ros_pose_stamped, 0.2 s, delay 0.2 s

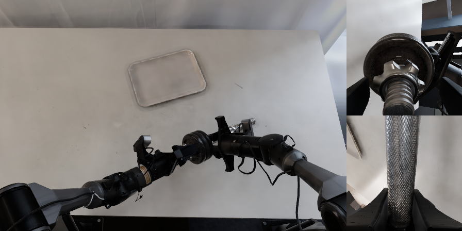R 265 -73 103, 30 65 -70, -80 -22 -55, 25. L 214 -3 150, 49 -78 -40, 6 -42 90, 79. Camera -14 21 930, 41 1 -91, 1 -100 -1
right_pose: {position: {x: 0.2651, y: -0.0733, z: 0.1030}, orientation: {x: -0.779, y: 0.491, z: 0.049, w: 0.387}}
right_gripper: {position: 0.0245}
left_pose: {position: {x: 0.2136, y: -0.0026, z: 0.1496}, orientation: {x: 0.820, y: 0.162, z: 0.197, w: 0.512}}
left_gripper: {position: 0.0787}

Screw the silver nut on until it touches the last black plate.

right_pose: {position: {x: 0.2692, y: -0.0715, z: 0.1108}, orientation: {x: -0.775, y: 0.490, z: 0.048, w: 0.397}}
right_gripper: {position: 0.0000}
left_pose: {position: {x: 0.2160, y: 0.0020, z: 0.1445}, orientation: {x: 0.746, y: 0.387, z: 0.054, w: 0.539}}
left_gripper: {position: 0.0789}
